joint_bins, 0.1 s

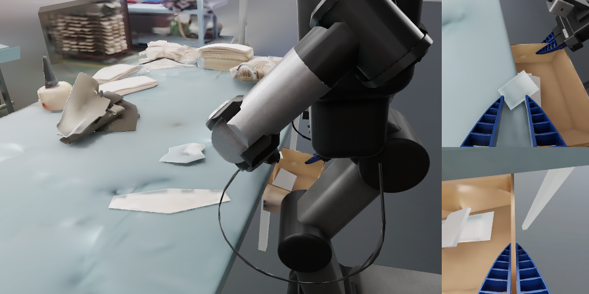R joints 51 -26 20 -78 128 27 73, -27 -387 -87, 60 -26 -76, -35 -93 5, 5. L joints -51 8 -91 -71 -87 -22 -27, 124 -235 10, -29 -74 -60, -93 36 0, 33. Camera 113 769 603, 15 -86 -49, -99 -17 0

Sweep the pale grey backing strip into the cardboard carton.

128 128 128 128 128 128 128 0 134 128 122 122 90 139 88 81
